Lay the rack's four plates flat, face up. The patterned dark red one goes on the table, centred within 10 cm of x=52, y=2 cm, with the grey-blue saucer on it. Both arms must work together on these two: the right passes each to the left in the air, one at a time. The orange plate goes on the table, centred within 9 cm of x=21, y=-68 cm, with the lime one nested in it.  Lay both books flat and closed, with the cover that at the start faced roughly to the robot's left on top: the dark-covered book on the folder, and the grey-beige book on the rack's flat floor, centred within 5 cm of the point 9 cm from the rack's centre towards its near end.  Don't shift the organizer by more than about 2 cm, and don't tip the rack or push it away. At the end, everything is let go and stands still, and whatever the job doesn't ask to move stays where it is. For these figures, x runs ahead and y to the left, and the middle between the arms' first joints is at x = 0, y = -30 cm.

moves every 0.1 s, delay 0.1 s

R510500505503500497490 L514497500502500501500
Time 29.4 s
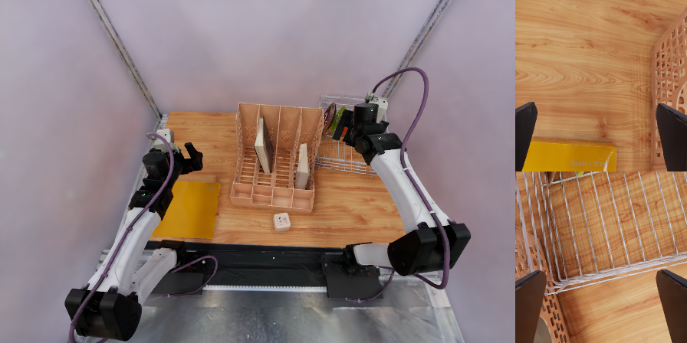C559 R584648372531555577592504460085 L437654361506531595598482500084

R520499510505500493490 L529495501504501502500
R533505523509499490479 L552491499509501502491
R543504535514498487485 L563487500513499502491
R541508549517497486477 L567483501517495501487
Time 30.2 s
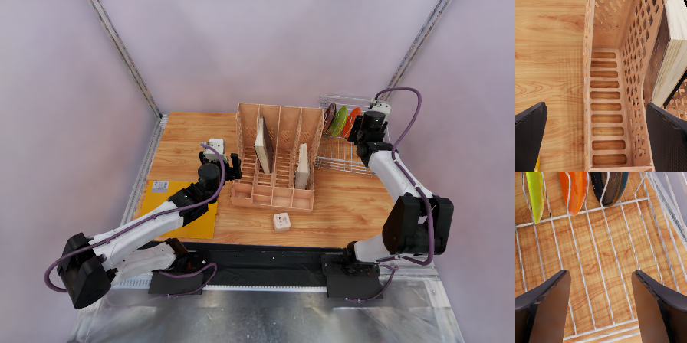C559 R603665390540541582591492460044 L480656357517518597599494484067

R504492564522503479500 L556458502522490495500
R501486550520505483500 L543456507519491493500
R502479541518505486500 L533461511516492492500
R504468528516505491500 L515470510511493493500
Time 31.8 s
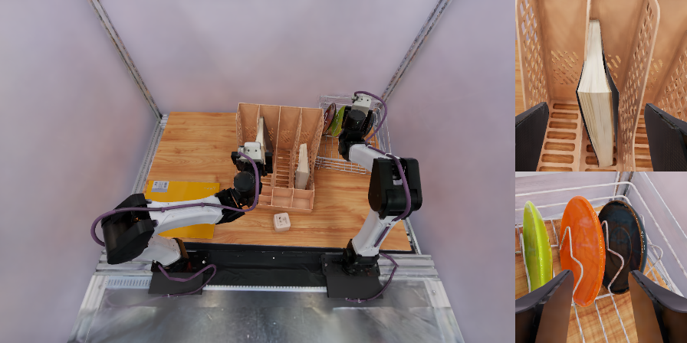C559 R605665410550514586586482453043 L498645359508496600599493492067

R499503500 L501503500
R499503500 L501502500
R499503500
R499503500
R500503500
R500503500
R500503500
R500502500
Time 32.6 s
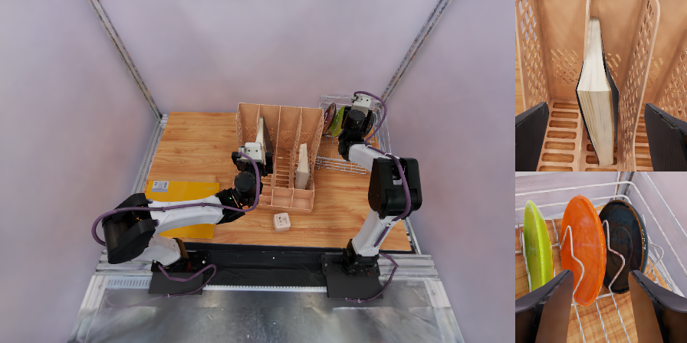C559 R605665410550514586586482453043 L499646359508496600599494492067

hold
hold
hold
hold
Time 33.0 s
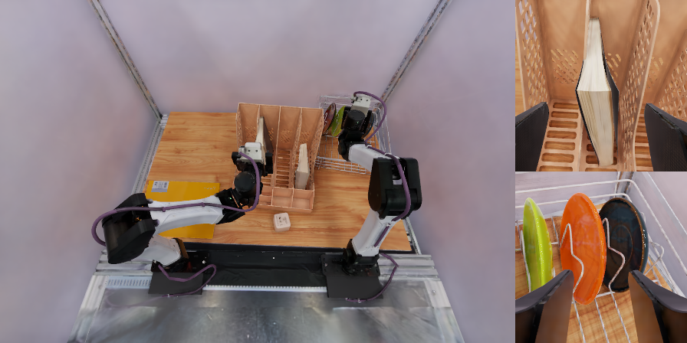C559 R605666410550515585586481453043 L499646359508496600599494492067

hold
R503504503497500502500 L501511505499500498500
R506507506494501503500 L503521510498500497500
R512517513487502507500 L507542520496500494500
R518527518481503510500 L509557527494500491500
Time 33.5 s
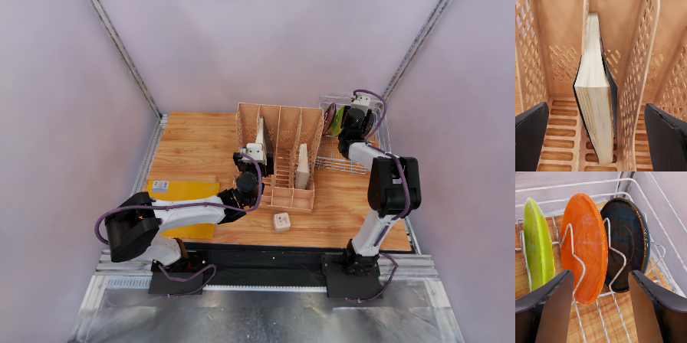C559 R605666412550518585587481454043 L500650360508498600599494492067

R524538520476504513500 L509563529495501490500
R527548518472505514500 L510563524497502490500
R522550512476503511500 L509543522500502491500
R517548507481502508500 L507527523502502491500
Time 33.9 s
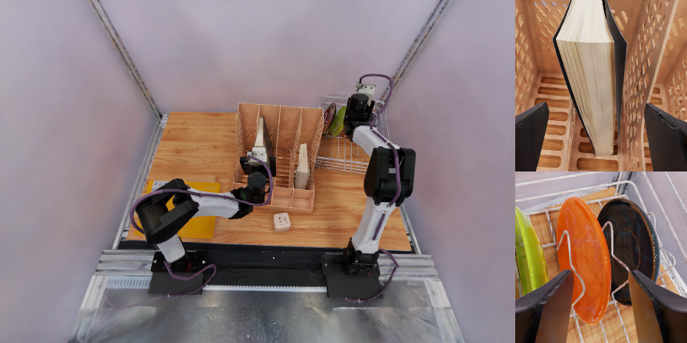C559 R613672423551537578586482453043 L504672368507505600599492493067

R510540500487500506500 L503507524503501491500
R507526501493500504500 L503492524504501491500
R506513503498500503492 L507486518504502494488
R507506505500500502492 L510488512504502498488
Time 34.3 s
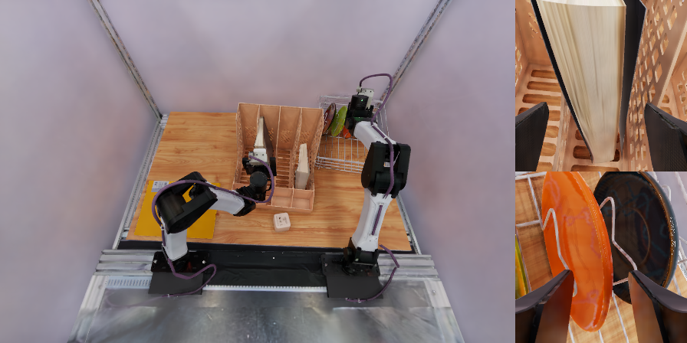C559 R615683423549548572587479455041 L504676374507504600599489493064

R507502504501500501494 L511494507503502502480
R505502502 L511498505502501505488
R505502500 L507498503502501505491
R505500500 L504496502501501503500
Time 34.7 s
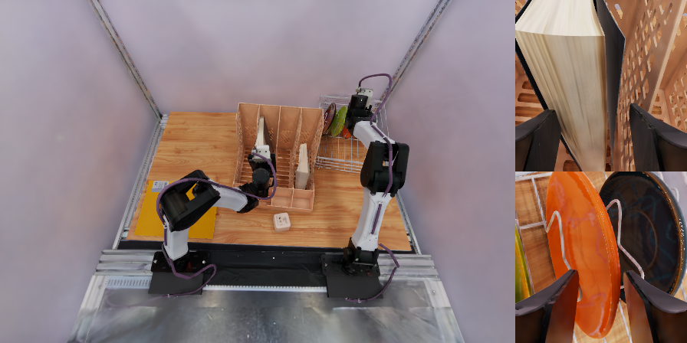C559 R615683424549548573587480455036 L507675376507503600599492493045

R505501500 L502497505
R505501500 L502497510
R505501500501501501464 L502498514
R503500500501501501464 L502500516
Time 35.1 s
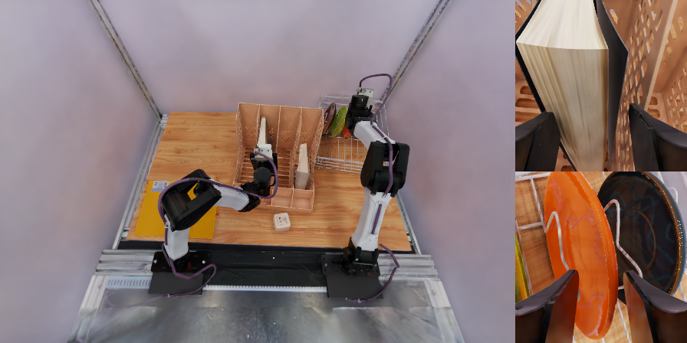C559 R616683424549548573587480455024 L509673377508502600599492492044

R501500500501501500476 L499503517
R498499501501500500494 L498504518
R499499500501500500494 L498503514
R499499500501500500494 L499503509
